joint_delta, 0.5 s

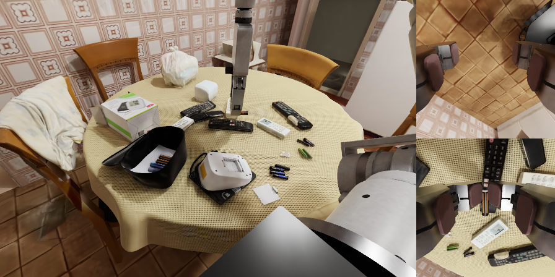R joints 49 63 105 51 -28 93 -55, 472 -489 77, -4 4 -100, 73 -68 -5, 17. L joints -149 -74 112 -107 -69 149 -22, 439 433 -68, -8 -3 -100, -67 -74 7, 102. Torso joints 24. Base. Head -38 39. Camera 44 -36 451, 62 -48 -63, -61 -79 0

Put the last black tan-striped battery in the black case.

R503521508504517504531499 B500500500 E501500
